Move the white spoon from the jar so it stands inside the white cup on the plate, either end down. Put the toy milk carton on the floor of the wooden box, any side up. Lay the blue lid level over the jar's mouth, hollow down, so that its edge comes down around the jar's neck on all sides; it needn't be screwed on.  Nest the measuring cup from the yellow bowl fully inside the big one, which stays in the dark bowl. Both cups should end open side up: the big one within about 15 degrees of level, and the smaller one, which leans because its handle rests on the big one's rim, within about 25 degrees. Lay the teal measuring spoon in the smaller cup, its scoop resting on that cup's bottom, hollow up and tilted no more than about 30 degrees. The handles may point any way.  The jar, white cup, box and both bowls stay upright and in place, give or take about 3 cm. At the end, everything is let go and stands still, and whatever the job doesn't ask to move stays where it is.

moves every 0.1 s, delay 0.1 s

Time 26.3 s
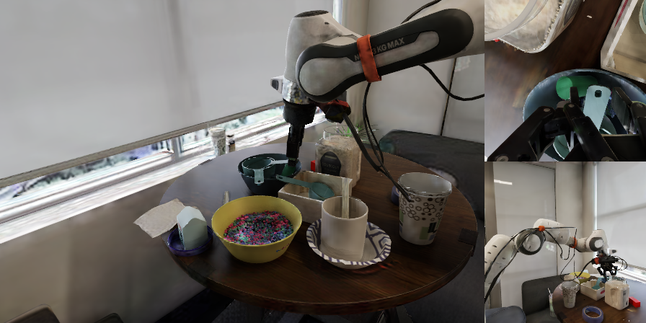C523 R531582438493597523470519407040e624510341

hold
hold
hold
hold
hold
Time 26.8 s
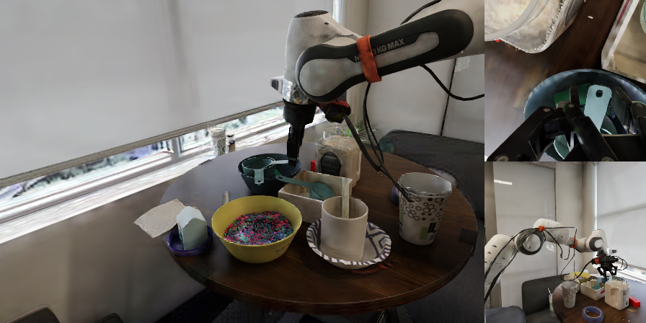C523 R531582438493597523470520407040e624510341

hold
R500487499
R500474498
R504468484495497498506
R509466469490494495506
R512474455485491493505
R513482448481488493500
R511490454482489495500
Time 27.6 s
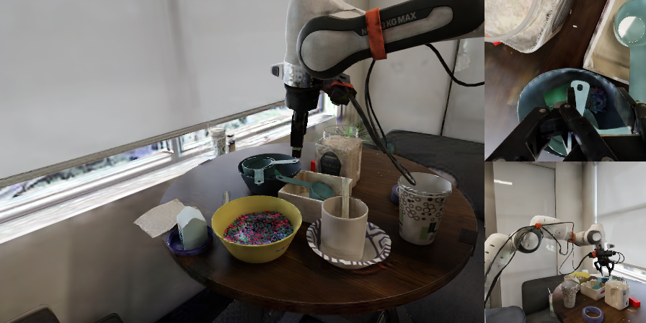C523 R533573430496599516474515405046e625508339

R510494463484490496500
R506497477489493498500
R504497487492495500500
R501497493494496500500
R501496495495497501500
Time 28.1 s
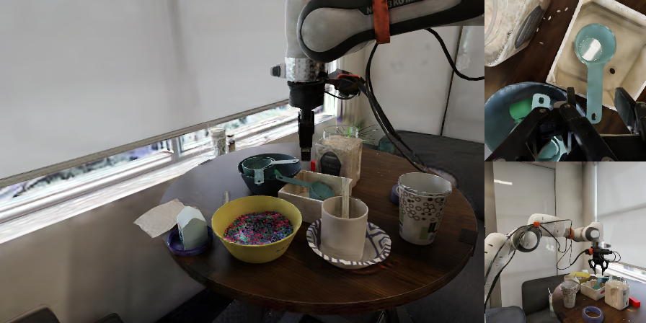C523 R536572419501600504481505402046e626507338

R501496495495497501500
R500496496495497501500
R500496497496497501500
R499497499
hold
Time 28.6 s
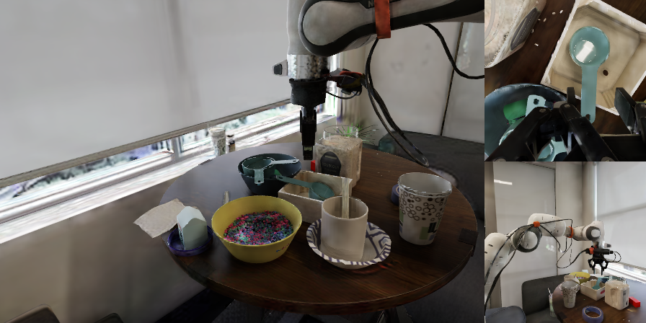C523 R537571418500600501483501401046e627507339

R498502501
R498503501
R498503502
R499502502
hold
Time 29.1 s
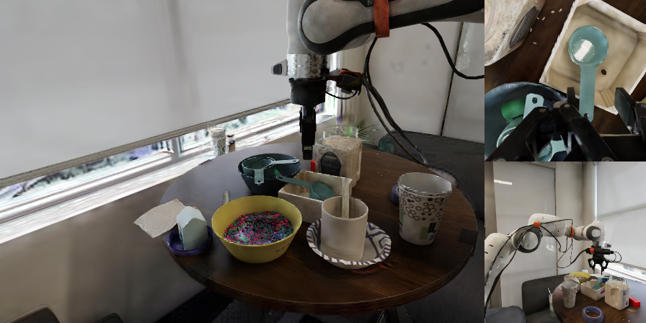C523 R536571418500600500484500401046e626507339

hold
hold
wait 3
R499511499506504493491
R496522498511507487491
R494537497515509482493
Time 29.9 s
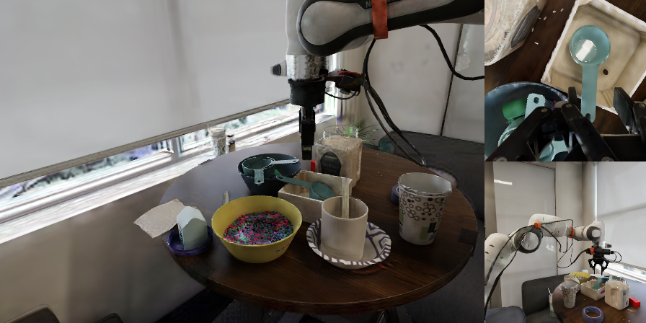C523 R536571418502600501483501401040e625508339

R491547496517510480500
R493545499513508486500
R497538503509506491500
R501525507506504497500
R502515510505503499500
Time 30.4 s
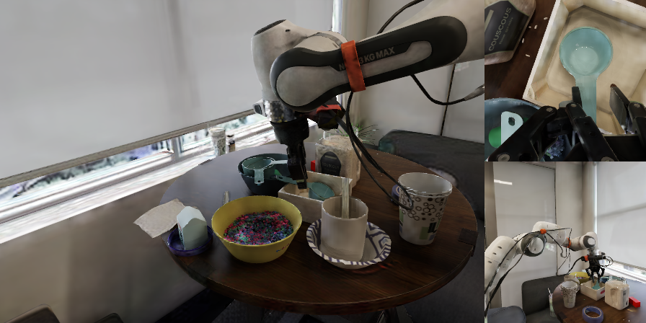C523 R534586415520597512478516404036e617513338

R502509509505502500500
R501510507504502500500
R500508505504502500463
R499505504504501501463
R499503504504501501467
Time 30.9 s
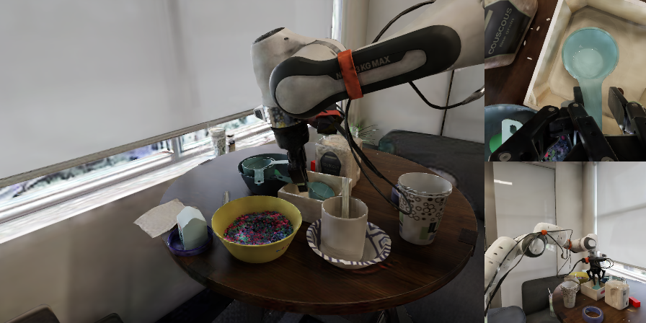C523 R534590417522597512477517404028e617514339

R499502504504501501477
R501502502504501500477
R502502500503501500478
R502502499
R502503499
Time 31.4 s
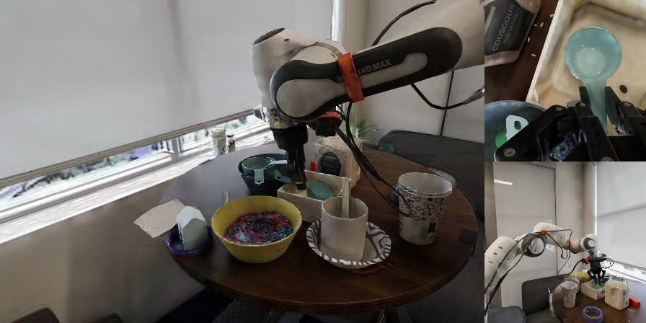C523 R533590418521597515476520405022e617514338

R502503499
R502503499
R502502499
R502502499
R502502499
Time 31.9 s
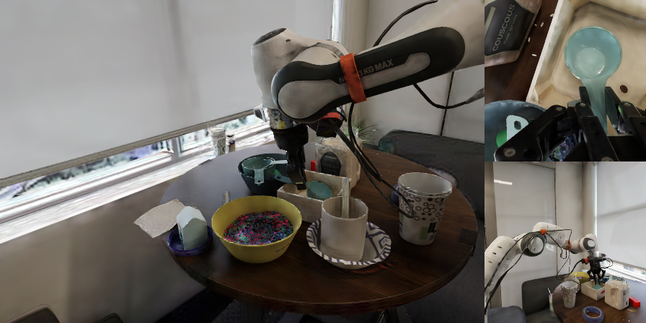C523 R533590418520597516476521405022e617513338

R502502499
R502502499
R502502499
R502502499
R502502499
R502502499
R502502499
R502502499
R502502499
R501502499
R501488499
R501475499
R501457499499499499490
R499440499
R492435502499486498490
R485439506499474497490
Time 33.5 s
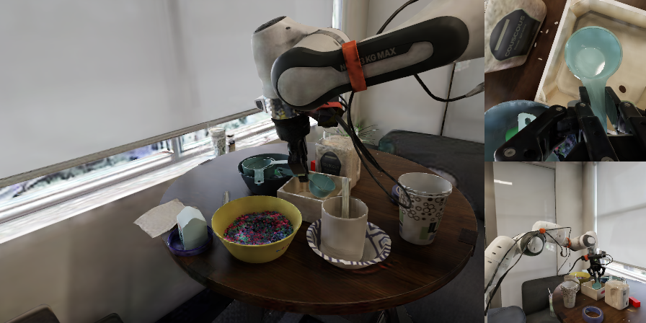C523 R535582418522596516476521405022e617513337

R479453509499462495490
R475466512499456494490
R473477514498452493490
R471483516498450493490
R470485518498449494490
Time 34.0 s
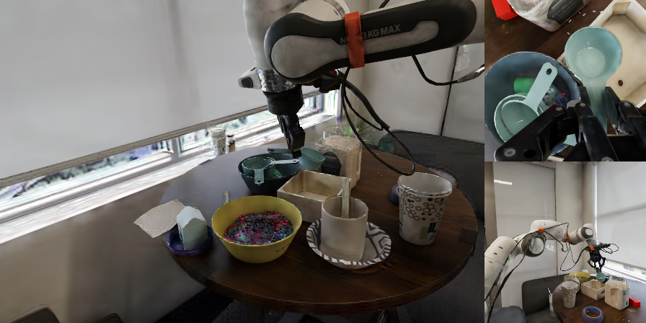C523 R529569420518595525523521405022e616514337

R469486521499449495490
R470488522499449496490
R470490522499449496490
R470493521498449495490
R470495520498449495490
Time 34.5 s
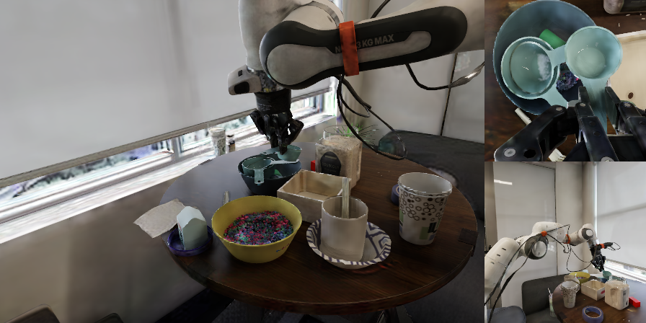C523 R520569425509594532576514437022e614517339

R471496520499451496490
R472496520499454497490
R477494518499463498490
R481492516499470499490
R485490513499481501490
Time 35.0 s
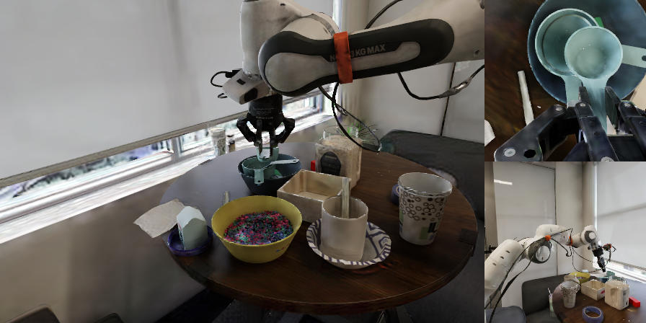C523 R513571429499595532599506487022e614520343

R488489511499489502490
R491488509500494503490
R493488508500496503490
R494488507499497503490
R495488507499497503490
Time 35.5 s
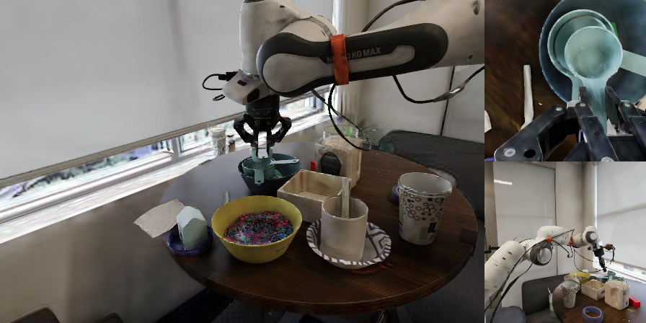C523 R511572430496595531600505497022e613522344

R495488508500498503490
R497488506
R498490503
R499492500
R499496499
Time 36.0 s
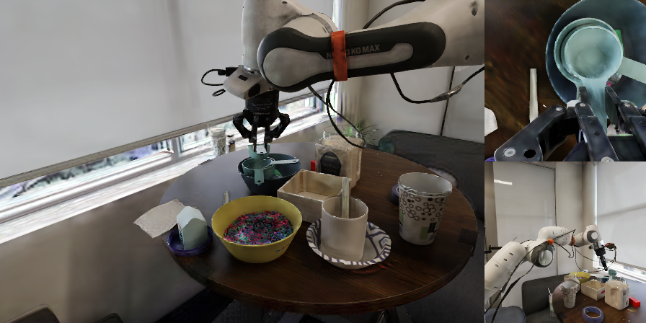C523 R509569433493595531600508500022e613524346

R501499498
R501501498
R501501499
R501501499
hold
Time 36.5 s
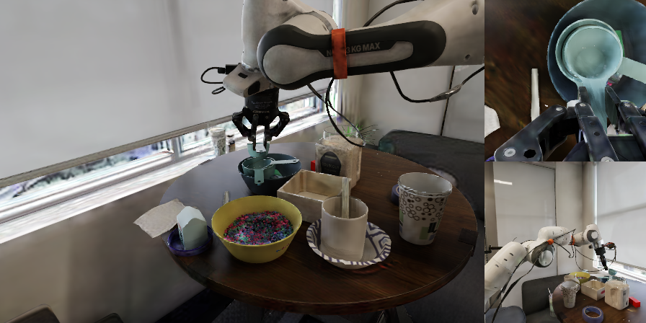C523 R509569433493595531600508500022e613524346

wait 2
R502511504499494499490
R504523509499487499490
R504532510499488500490
R503538508499492501490
R502532503499496502490
